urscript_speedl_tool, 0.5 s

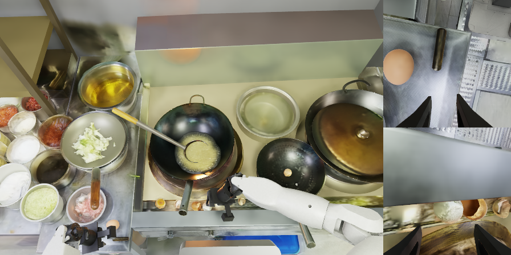R 62 1310 373, -41 91 -10, -90 -42 -14, 56. L -382 1264 213, 27 96 5, 18 0 -98, 28. Camera 1372, -2 87 50, 100 2 0

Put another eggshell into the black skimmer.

speedl(in_tool([-0.018, 0.006, 0.061, 0.31, 0.04, 0.10]), a=5) # right
rq_move(95) # right
speedl(in_tool([0.000, 0.000, 0.000, 0.00, 0.00, 0.00]), a=5) # left
rq_move(176) # left
